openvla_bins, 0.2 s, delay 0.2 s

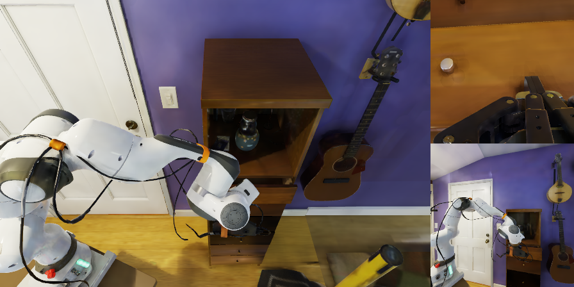R 61 201 939, 3 6 100, -100 -5 4, 0. Camera 401, 0 -69 -72

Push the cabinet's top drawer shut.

128 126 131 128 128 128 0
